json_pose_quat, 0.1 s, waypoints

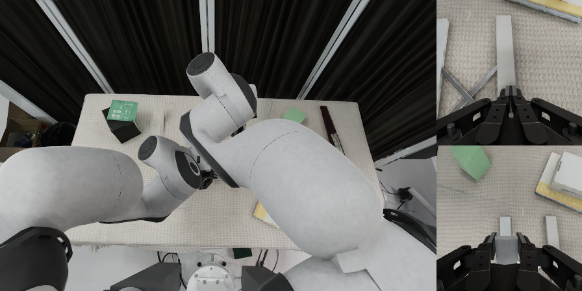R 573 -83 157, -1 -38 -92, -100 -3 3, 28. L 436 6 37, 2 -50 -87, -100 -3 -1, 1. Camera 234 -2 863, 36 0 -93, 4 -100 2
{"right": {"position": [0.573, -0.083, 0.157], "rotation": [0.144, 0.707, -0.680, 0.131], "gripper": 0.028}, "left": {"position": [0.436, 0.006, 0.037], "rotation": [0.178, 0.694, -0.672, 0.188], "gripper": 0.001}}

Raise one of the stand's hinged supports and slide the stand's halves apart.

{"right": {"position": [0.579, -0.081, 0.156], "rotation": [0.135, 0.704, -0.684, 0.136], "gripper": 0.000}, "left": {"position": [0.431, 0.007, 0.026], "rotation": [0.181, 0.693, -0.672, 0.188], "gripper": 0.000}}
